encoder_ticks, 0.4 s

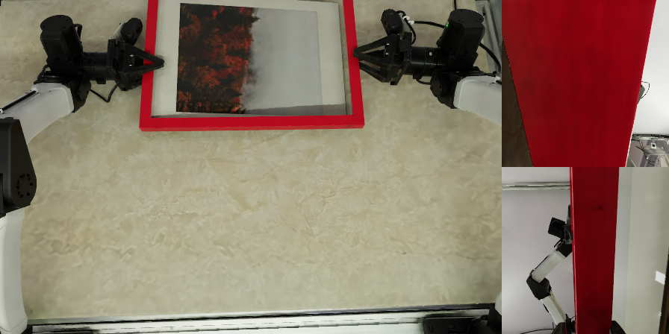R joints 1 148 97 26 -77 65, 543 -224 65, 18 98 -10, -1 -9 -100, 29. L joints -5 159 113 25 86 -69, 543 186 52, -1 -100 -3, 2 -3 100, 19. Camera 141 9 758, 25 -1 -97, -4 -100 0
2063,3733,3154,2346,1167,2790,29,1997,3859,3333,2331,3024,1259,19

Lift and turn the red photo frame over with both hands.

2065,3741,3162,2351,1159,2790,44,1996,3838,3325,2318,3016,1254,7
